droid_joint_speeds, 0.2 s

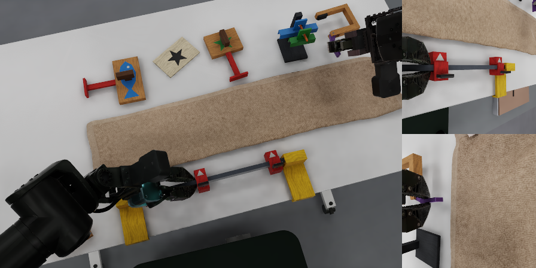R joints -84 -46 114 -54 73 -29 3, 620 -414 38, 49 3 -87, -5 100 0, 8. L joints -39 51 -69 -108 24 24 -37, 348 32 28, 1 -71 -71, -100 -2 1, 10. Camera 170 50 856, 33 -8 -94, -23 -97 0

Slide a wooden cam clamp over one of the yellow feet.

[-0.08, -0.07, -0.01, -0.11, -0.01, -0.06, 0.05, 1.00, 0.00, 0.02, 0.01, -0.01, 0.02, -0.01, -0.01, 1.00]
